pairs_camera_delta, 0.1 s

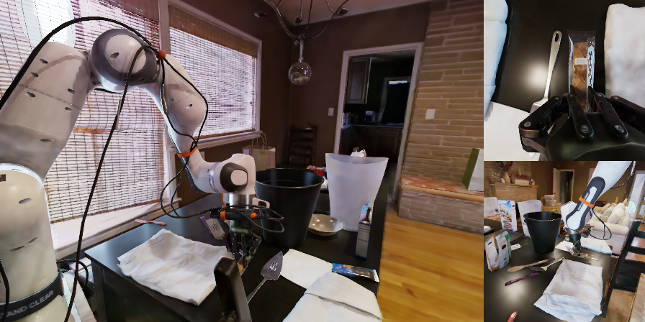R -3 326 753, -2 99 -12, -90 4 44, 26. Camera 533, 1 -98 -22

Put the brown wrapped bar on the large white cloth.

position x=-86 y=-54 z=+29 rotation rx=+1.8 ry=+6.9 rz=+1.5 grip=-26
